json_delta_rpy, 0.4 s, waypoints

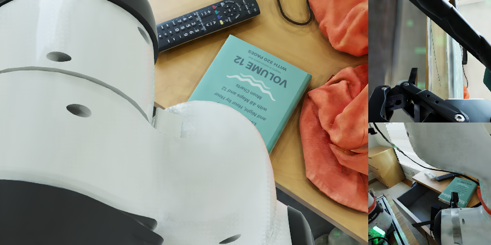R 386 -154 22, 68 68 -28, 32 7 94, 88. Camera 160 -311 862, 26 25 -93, 70 -72 0

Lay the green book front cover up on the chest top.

{"arm": {"position": {"x": -49.6, "y": 7.5, "z": -3.1}, "rotation": {"roll": -1.8, "pitch": 2.3, "yaw": 0.6}}}
